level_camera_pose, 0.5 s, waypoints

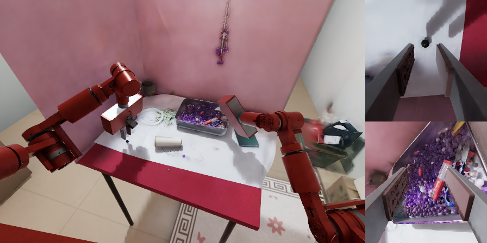R 169 477 598, -24 54 81, 59 74 -32, 43. L -234 521 511, -17 98 11, -48 1 -88, 23. Base. Head 8 41. Camera 575, 0 66 75, 100 0 0
R542619400476554581559574468043 L441630378483598511452501412023 B500500500 E500500

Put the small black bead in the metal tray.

R542619400476554581559574468041 L442637379484598511451502413022
